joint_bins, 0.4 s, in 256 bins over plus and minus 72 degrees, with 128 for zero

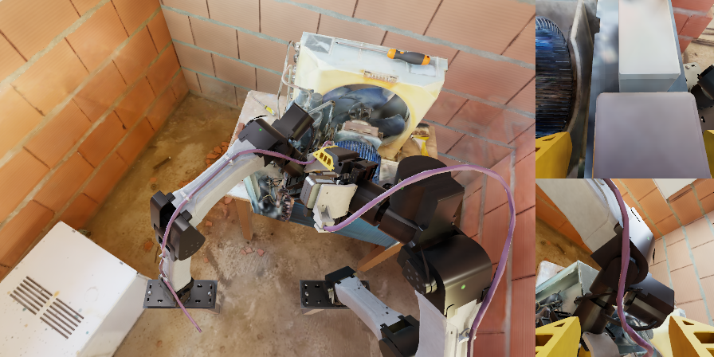R joints 22 54 107 -72 -22 -64, 147 -105 483, 67 67 -31, 58 -20 79, 52. L joints -45 109 115 -68 41 45, 227 -159 270, -23 -71 -67, -97 24 8, 78. Camera -100 -20 916, 47 -1 -88, 0 -100 1

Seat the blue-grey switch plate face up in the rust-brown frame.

128 128 128 128 128 128 144 128 128 128 128 128 128 214
